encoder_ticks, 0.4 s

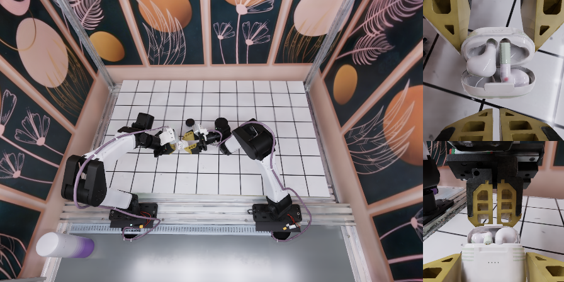R joints 36 130 59 71 -71 0, 279 89 103, -28 96 0, 96 28 -2, 45. L joints -14 81 47 -35 33 53, 263 146 92, 16 -61 -78, -96 -27 2, 0. Camera -186 -53 947, 49 2 -87, 1 -100 -2
2462,3528,2718,2854,1244,2052,45,1894,2969,2586,1647,2428,2652,0

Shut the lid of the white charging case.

2462,3528,2718,2854,1244,2052,31,1876,2971,2605,1644,2420,2631,0
